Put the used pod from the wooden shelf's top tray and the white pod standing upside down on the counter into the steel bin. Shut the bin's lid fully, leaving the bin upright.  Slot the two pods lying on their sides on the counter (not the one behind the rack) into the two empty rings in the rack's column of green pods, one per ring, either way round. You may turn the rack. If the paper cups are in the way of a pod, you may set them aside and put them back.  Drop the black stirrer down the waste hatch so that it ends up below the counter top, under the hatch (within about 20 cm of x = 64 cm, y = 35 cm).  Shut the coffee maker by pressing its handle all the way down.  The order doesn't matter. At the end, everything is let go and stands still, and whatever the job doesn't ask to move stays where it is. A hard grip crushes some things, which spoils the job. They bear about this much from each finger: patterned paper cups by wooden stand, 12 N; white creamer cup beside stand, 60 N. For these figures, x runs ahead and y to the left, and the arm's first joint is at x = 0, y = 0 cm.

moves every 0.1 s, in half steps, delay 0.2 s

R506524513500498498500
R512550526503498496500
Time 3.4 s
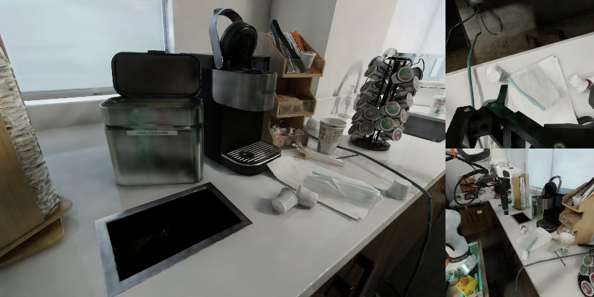C525 R613510344488599495406488468088e658445234

R521594552503494492491
R532632575506492489491
R537654588506490487486
R541664592507490485494
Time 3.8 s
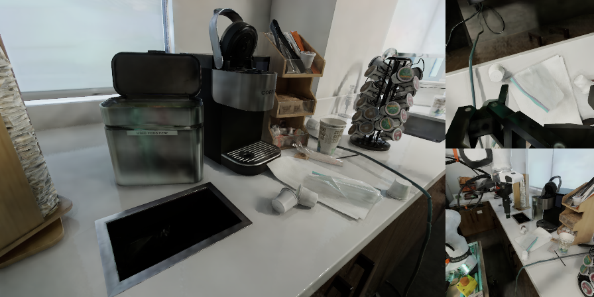C525 R615519349491600497406490466079e657443238

R539660588505490485491
R536652582504490487500
R531642568504492490500
R526634557503494492500
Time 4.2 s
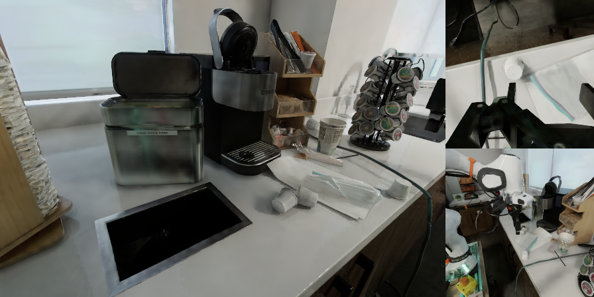C525 R619540359496600499407496463071e652439250

R521620542503496494500
R516610533
R512588524
R509570518
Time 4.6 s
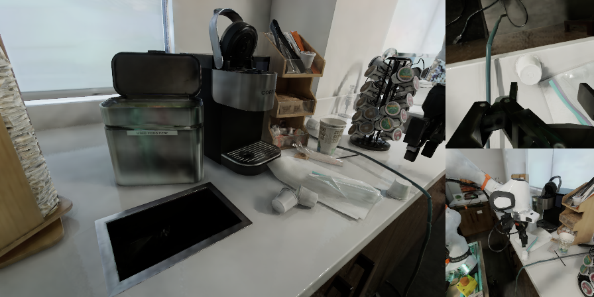C525 R622561366500600499408499461069e645436266

R506542513
R504520511
R503504509
R501498508
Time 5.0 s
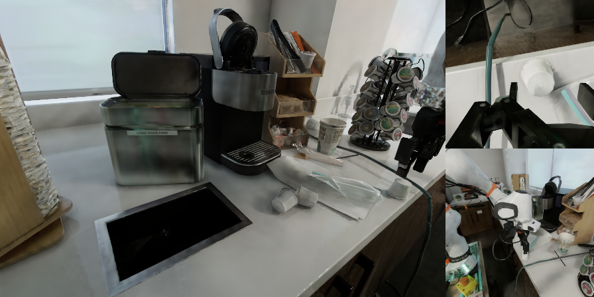C525 R623570367502600498408501461069e642436273

R501498506
hold
hold
hold
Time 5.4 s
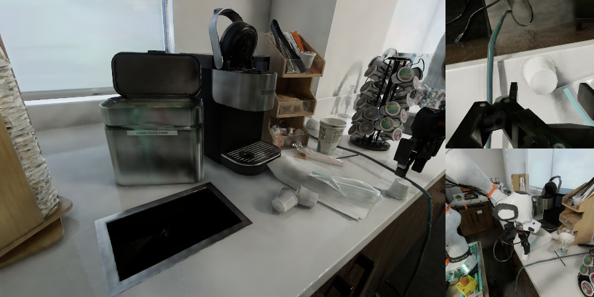C525 R623570368501600500408501460069e642436274

hold
hold
R501510496
R503522496
R503532496
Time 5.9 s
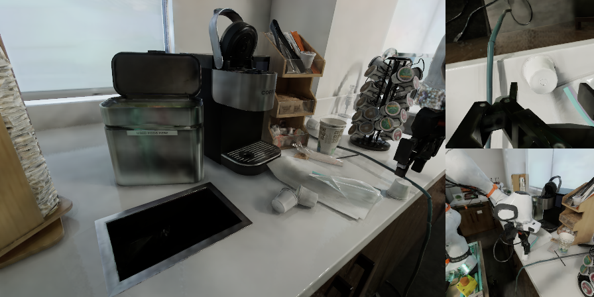C525 R623570368500600500408500460069e642436274

R502540498
R502546502
R501546504
R501542504
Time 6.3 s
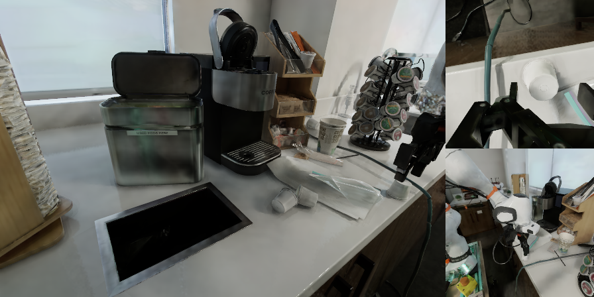C525 R623574367500600501408500460069e641437276

R499536504
R499526504
R499516504
R497510504
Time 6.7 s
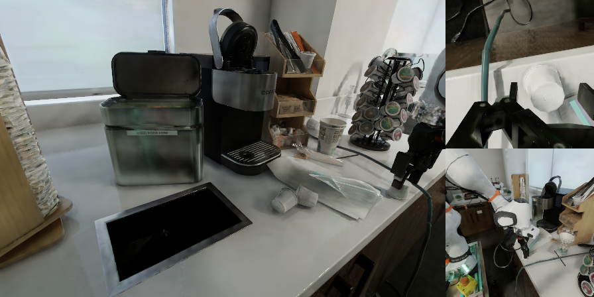C525 R623579367500600500408500460069e639437280

R497506506
R497504506
R497504504
R497502504500500500460
R497502506500500502460
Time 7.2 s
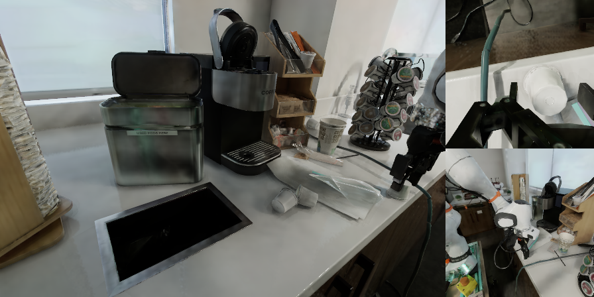C525 R624580367500600500408500460069e639437281

R497500506500500502460
R499500504500500500460
R499498504500500500460
R500498502500500500464
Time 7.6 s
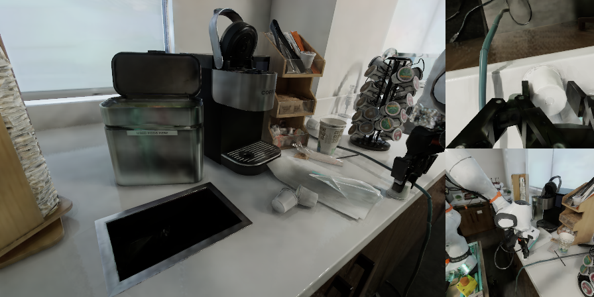C525 R623581367499600500408500460041e638438282

R500500500498500500467
R502500498498500500467
R500500498498500500467
hold
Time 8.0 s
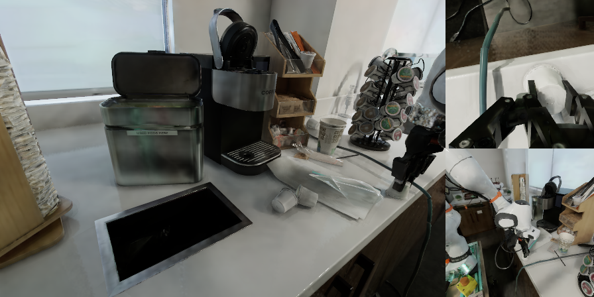C525 R623581368500600500408500460033e638438282

hold
hold
hold
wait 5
R500480500
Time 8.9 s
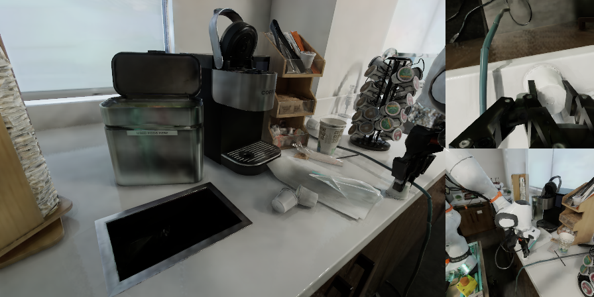C525 R623581368500600500408500460033e638438282

R500460500
R486420500502502502490
R470384499504504503490
R450356497507508505490
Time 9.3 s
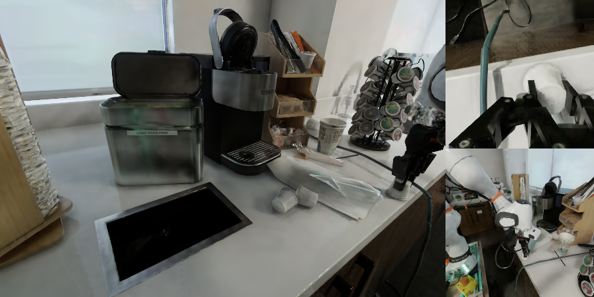C525 R623579368500600498408499460033e639437281

R434342492507510505490
R411348488509512506490
R393362485507512505490
R367388481507514507490
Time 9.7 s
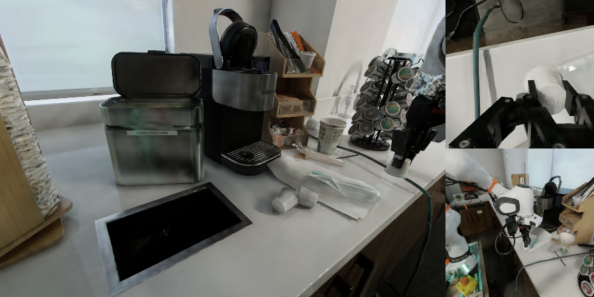C525 R614558369496600499408496462033e643436270

R349412481507516507490
R339428482505516507490
R334438483505516507490
R334440487503516507490
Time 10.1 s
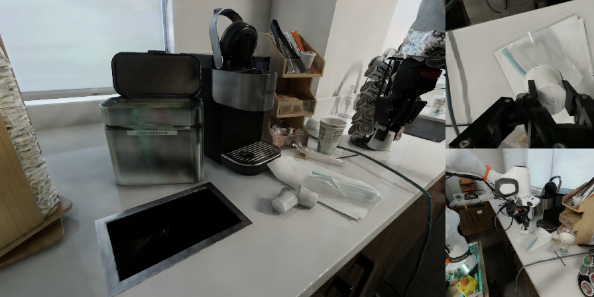C525 R595544366492600503406493466033e645436263

R335442491503518507490
R332444495503518507490
R332446497503518507490
R330446498501516506490
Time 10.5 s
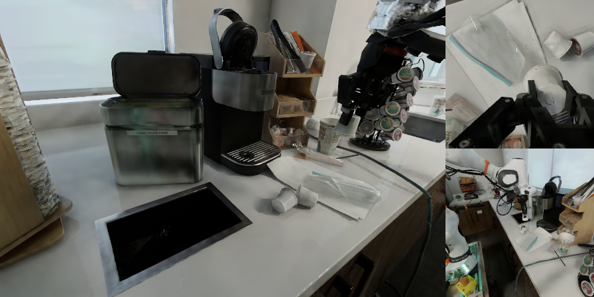C525 R569534363487599505405489470033e641436264

R328446498501516506490
R325444500501518506490
R323444501501518506490
R323444503503518507490
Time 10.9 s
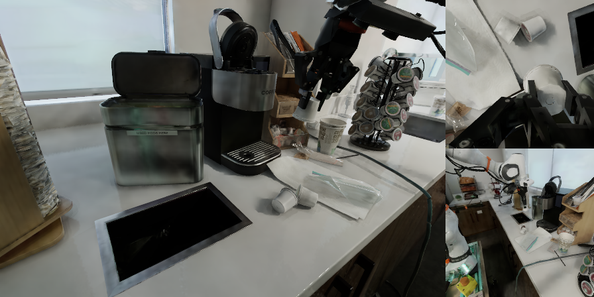C525 R540525360482598508404485476033e633436271

R324444506503516505490
R328450518503516505490
R328454531503516505490
R334466556506516503490
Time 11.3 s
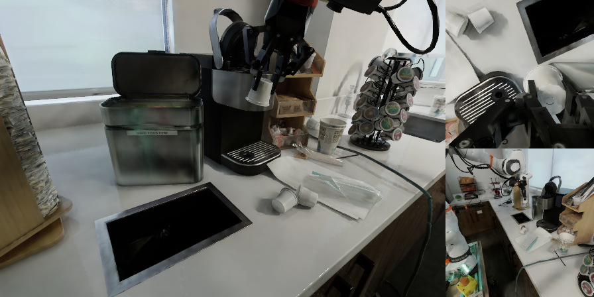C525 R517517357478597509404480480033e624438277

R337476575506516503490
R348490599504514503490
R357502617504514503490
R372514628504512503490
